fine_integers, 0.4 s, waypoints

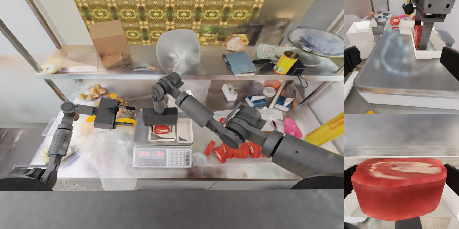R 473 54 137, 0 0 -100, 4 -100 0, 96. L 522 215 194, 4 -95 -31, -100 -4 0, 96. Base. Camera 62 1 851, 58 0 -81, -1 -100 0
47307,5444,13724,-31375,-585,-32,9600,52228,21489,19435,14772,-14100,10677,9561,0,0,0

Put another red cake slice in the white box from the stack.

46997,4067,19614,-31424,-1128,13,9532,52226,21501,19427,14775,-14096,10675,9562,0,0,0
